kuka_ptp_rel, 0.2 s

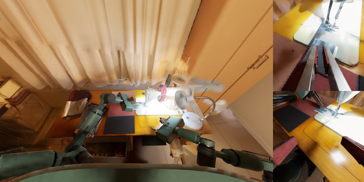R joints 123 -62 14 122 1 -61 -135, 424 -133 84, 56 53 -64, 68 -73 -1, 86. L joints -112 -116 113 -80 -13 69 40, 611 20 36, 31 -65 -69, -90 -43 1, 8. Base. Camera 161 -2 670, 69 1 -73, 1 -100 0

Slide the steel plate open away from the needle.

R: GRIP(86.0)
L: PTP_REL {A1 1.34, A2 1.07, A3 0.36, A4 -8.81, A5 -0.01, A6 6.78, A7 -1.18}
L: GRIP(46.7)
